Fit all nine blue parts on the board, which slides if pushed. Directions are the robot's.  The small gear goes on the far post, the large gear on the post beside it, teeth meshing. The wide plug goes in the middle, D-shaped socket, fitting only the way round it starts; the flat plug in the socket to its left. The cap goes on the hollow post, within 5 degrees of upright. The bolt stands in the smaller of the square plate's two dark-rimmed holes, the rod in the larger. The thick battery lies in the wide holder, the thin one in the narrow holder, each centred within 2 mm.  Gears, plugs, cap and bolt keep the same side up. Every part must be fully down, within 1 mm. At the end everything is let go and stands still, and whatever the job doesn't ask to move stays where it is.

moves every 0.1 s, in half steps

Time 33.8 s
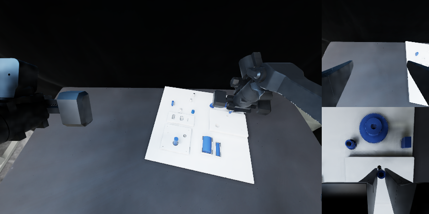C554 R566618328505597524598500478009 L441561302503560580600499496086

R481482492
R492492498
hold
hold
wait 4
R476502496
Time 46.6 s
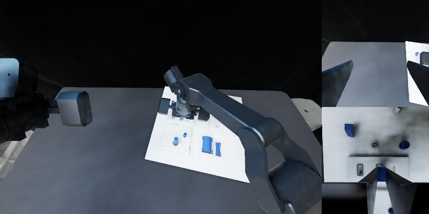C554 R517625327506596527598499479009 L441561302503560580600499496086

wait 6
R500504500
R500508500
R500506500
R500506500
R500508500
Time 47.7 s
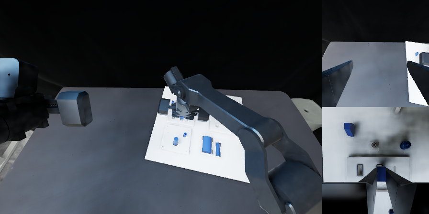C554 R517626327506596528598500479009 L441561302503560580600499496086

R500508500
R500508500
R500508500
R500508500
R498508500
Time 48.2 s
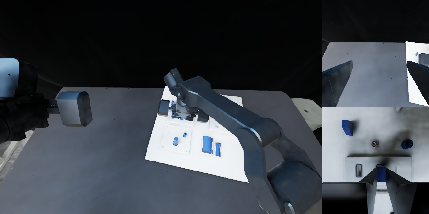C554 R517628327506596528598500479009 L441561302503560580600499496086

R500510502
R500510500
R500508500
R500508500
R500508500
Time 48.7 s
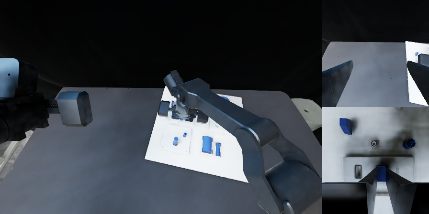C554 R517629327506596528598500479009 L441561302503560580600499496086

R500504500
R500500500
R500500500
hold
hold
R500500500500500500513
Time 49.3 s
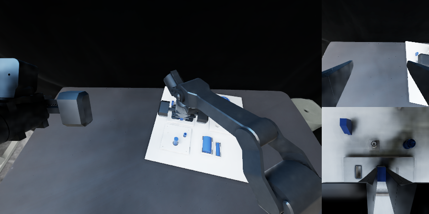C554 R517629327506596528598500479011 L441561302503560580600499496086

R500500500500500500513
R500496500500500500509
R500492500
R500482500
R500474500
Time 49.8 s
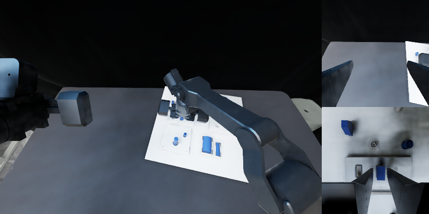C554 R517627327507596527598499479022 L441561302503560580600499496086

R500472500
R498472500
R511470507504500499505
R522468513508500500505
R516482510506500499500
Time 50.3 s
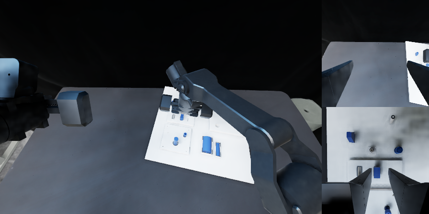C554 R519621328507595530598500479026 L441561302503560580600499496086

R507494504
hold
hold
hold
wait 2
R505502505502502500500
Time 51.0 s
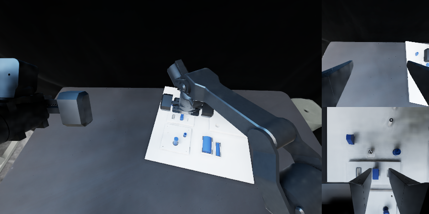C554 R520620329507595531598500479026 L441561302503560580600499496086

R523510518509500498500
R542516532515500497500
R553520537520500494500
R550518532518502494500
R535510518511502496500
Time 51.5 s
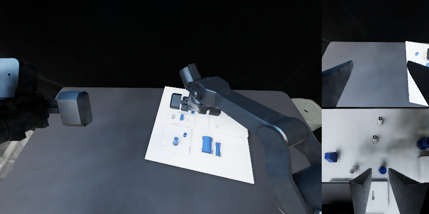C554 R530624336510590542598499478026 L441561302503560580600499496086

R515504508
hold
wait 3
R498504500
R500508502
R500514502
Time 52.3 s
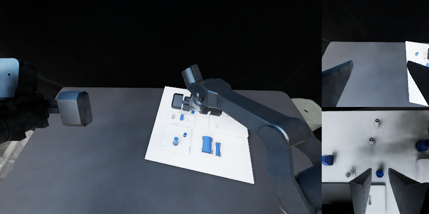C554 R531625336510589543598500478026 L441561302503560580600499496086

R500520500
R500520498
R500518500
R500514500
R502512500
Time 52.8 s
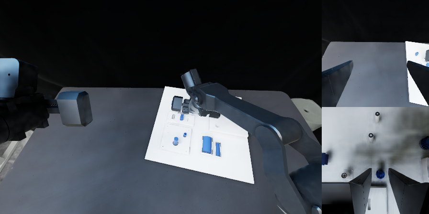C554 R531629336510590543598500478026 L441561302503560580600499496086

R500508500
R500508500
R500504500500500500481
R500504500500500500481
R500502500500500500493
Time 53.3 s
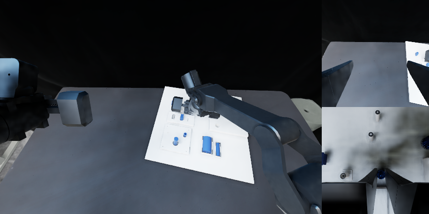C554 R531630337510589544598500478009 L441561302503560580600499496086

hold
hold
hold
R502492499
R500480500
R500480500
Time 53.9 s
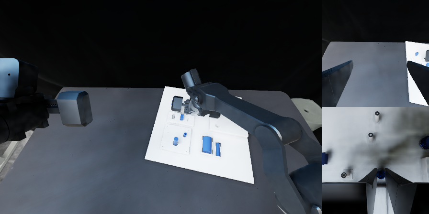C554 R531628336510590543598500478009 L441561302503560580600499496086

R500484500
R492482500
R483470504
R470464507
R466466506
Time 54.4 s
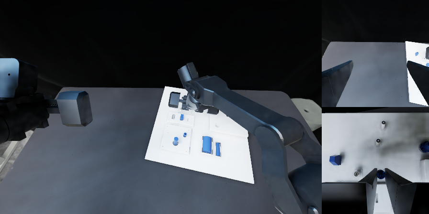C554 R527623337510590543598500478009 L441561302503560580600499496086

R478478505
R493490503
R504502501
hold
hold
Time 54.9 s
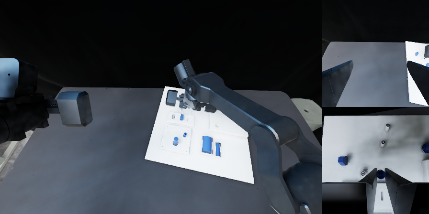C554 R525621338510590543598500478009 L441561302503560580600499496086

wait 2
R482502506
R448518510
R442524511
R468516505
R495504503
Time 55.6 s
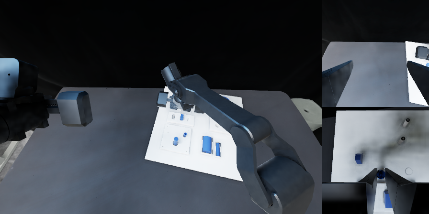C554 R516624339510589544598500478009 L441561302503560580600499496086

hold
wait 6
R500504500
R500508498
R500508498
R498508500
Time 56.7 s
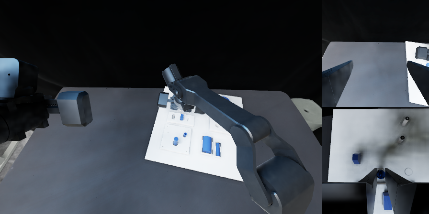C554 R517626339510590543598499478009 L441561302503560580600499496086

R498506501
R500508500
R500508500
R500508500
R500506500
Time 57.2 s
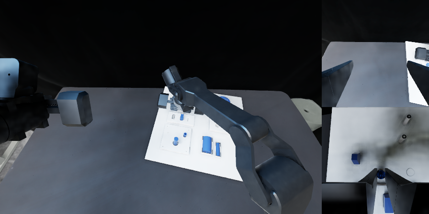C554 R517627339510589544598500478009 L441561302503560580600499496086

R500506500
R500508500
R500508500
R500500500
hold
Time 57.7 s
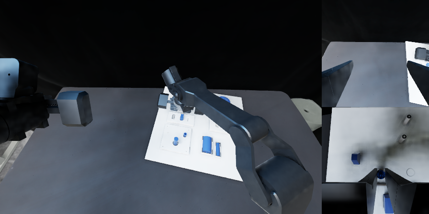C554 R517627339510589544598499478009 L441561302503560580600499496086

hold
hold
R500502500500500500514
R500500500500500500514
R500496500500500500509
R500488500
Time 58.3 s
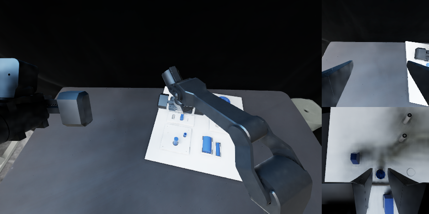C554 R517628339510589543598499478023 L441561302503560580600499496086

R500476502
R500466500
R512462503502500500524
R524464504502500500524
R518480504502500500513
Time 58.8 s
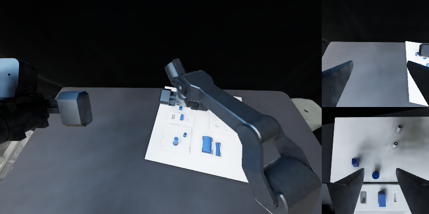C554 R519621340510589544598500478050 L441561302503560580600499496086

R506492501
R496498499
hold
hold
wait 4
R520500509
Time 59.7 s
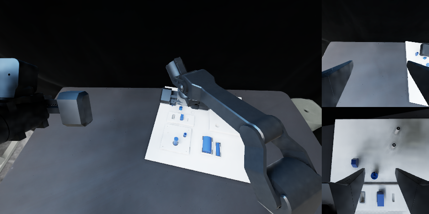C554 R520620340510589544598500478048 L441561302503560580600499496086

R574508528502500499500
R641512548504500499500
R693514554509500498500
R704512540511500496500
R677508523510498494500
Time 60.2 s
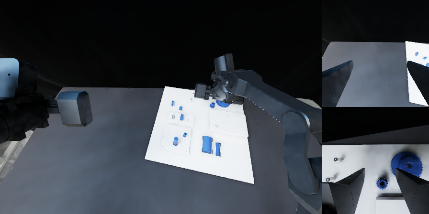C554 R559623350511586549597500478048 L441561302503560580600499496086

R615504509507498496500
R545500502
R504498501
R496498501
hold
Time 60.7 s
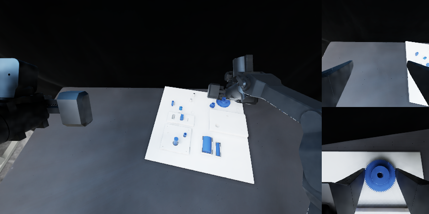C554 R569624351511585551598500479048 L441561302503560580600499496086

hold
hold
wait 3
R500504500502500499500
R500508500507500497500
R498514500506500499500
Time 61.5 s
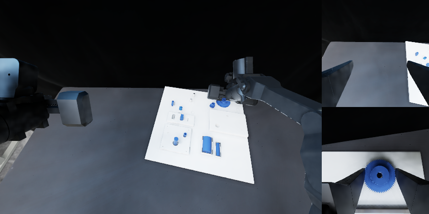C554 R569625351512584554598500478048 L441561302503560580600499496086

R498514501
R500512502
R500510500
R498510500
R500510500
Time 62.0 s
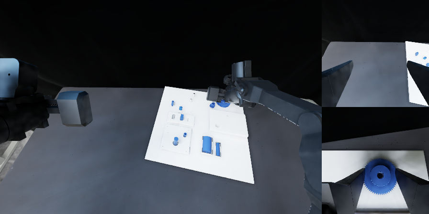C554 R569627351512583554598500478048 L441561302503560580600499496086

R500508500
R500506500
R500504500502500499477
R500504498500500498477
R498502500500500500490
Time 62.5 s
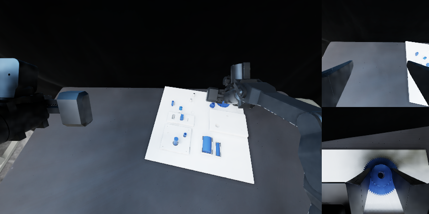C554 R569628351512583555598500479030 L441561302503560580600499496086

hold
hold
hold
R500494500500500500506
R502488500
R485474501
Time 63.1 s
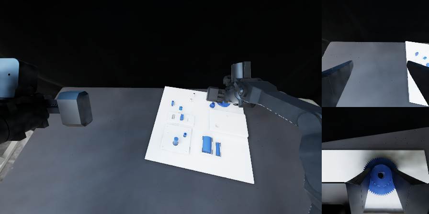C554 R568627351512583555598500478030 L441561302503560580600499496086

R473464502
R456454502
R446452502
R467468500
R487488501
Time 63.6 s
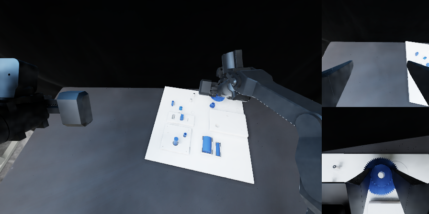C554 R559617351512582555598500478030 L441561302503560580600499496086

R504502499
hold
hold
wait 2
R464504506
R383516516
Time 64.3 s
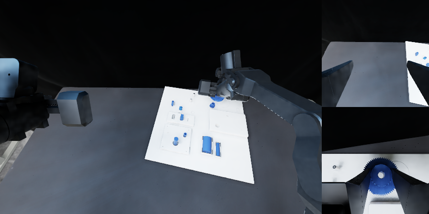C554 R555618352513582555598499478030 L441561302503560580600499496086

R316524514500500502500
R337524503
R422510498
R489500502
R508500502
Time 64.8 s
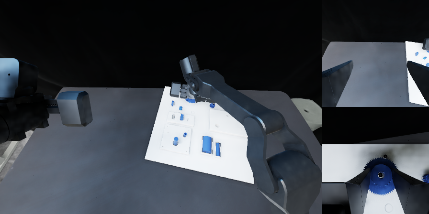C554 R530622353513583555598500478030 L441561302503560580600499496086

hold
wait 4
R500504500
R500508500
R500504500
R500506500
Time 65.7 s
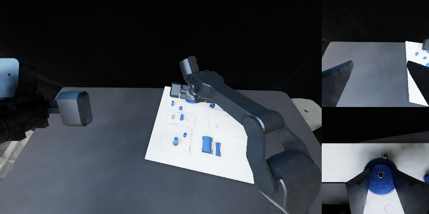C554 R530623353513583555598500478030 L441561302503560580600499496086

R502510500
R500508500
R500506500
R500508500
R500506500
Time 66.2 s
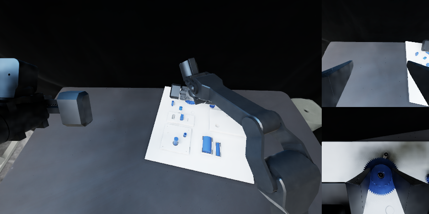C554 R530625353513583555598500478030 L441561302503560580600499496086

R500506500
R502508500
R502506500
R502510499
R500510500
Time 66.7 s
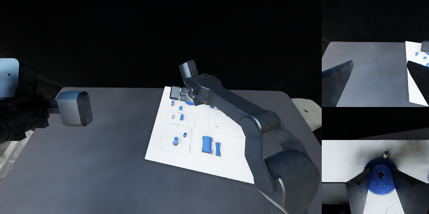C554 R530626353513583555598500478030 L441561302503560580600499496086

R500508500
R500508500
R500510500
R500508500
R500508500
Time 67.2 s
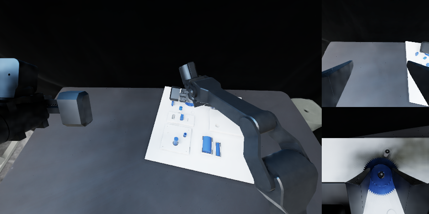C554 R530628353513583555598500478030 L441561302503560580600499496086

R502508500
R502506500
R500500500
R500500500
hold
